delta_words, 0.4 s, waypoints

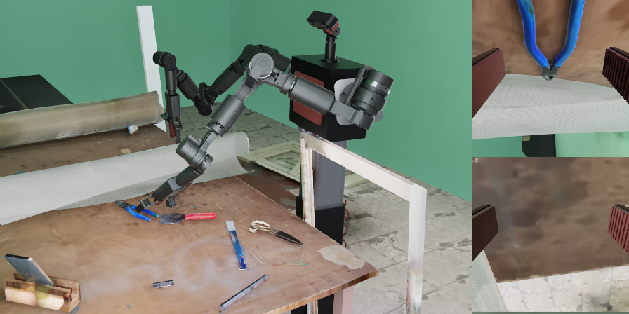R -267 734 2218, 3 100 3, -36 -1 93, 86. L -311 796 1678, -61 63 48, -62 0 -78, 80. Camera 842, 0 34 94, 100 0 0

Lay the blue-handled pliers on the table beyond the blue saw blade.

R right 1 down 2 near 1 tipaway 0 L left 11 down 7 away 10 tipnear 1 tipright 2 open 1
